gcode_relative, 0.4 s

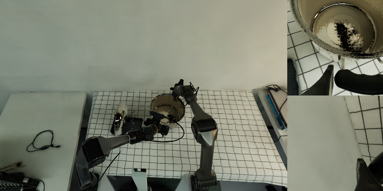R 554 -203 139, 60 12 -79, -77 35 -54, 23. L 295 -88 143, 55 -33 -77, -43 -90 8, 86. Camera -119 -26 1066, 56 3 -83, 2 -100 -3

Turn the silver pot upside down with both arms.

T1 G91 G1 X1.0 Y0.7 Z-1.1 A0.6 B-0.6 C-0.1 S18.3
T2 G91 G1 X0.3 Y-0.2 Z-0.9 A0.4 B0.3 C0.1 S40.2
